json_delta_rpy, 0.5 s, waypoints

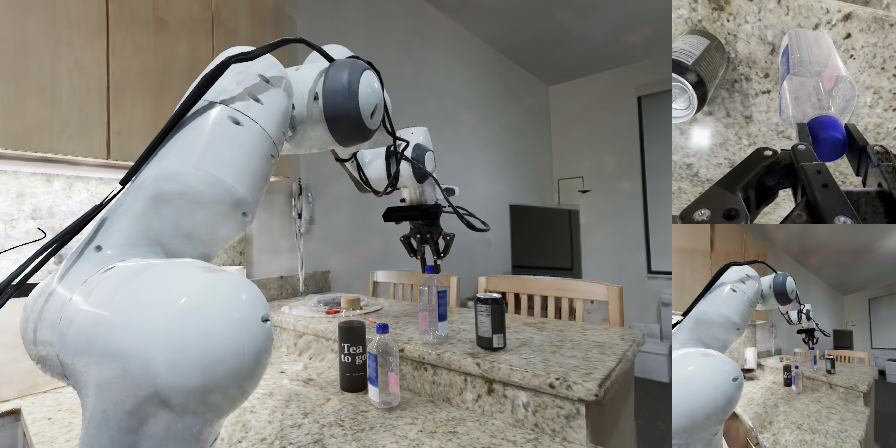R 753 177 181, 25 4 -97, -15 99 0, 30. Camera -112 -338 274, 72 70 3, 70 -72 -3

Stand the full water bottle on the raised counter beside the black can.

{"arm": {"position": {"x": 4.0, "y": 17.2, "z": 11.7}, "rotation": {"roll": 0.5, "pitch": -1.4, "yaw": 0.0}, "grip": 0.00}}
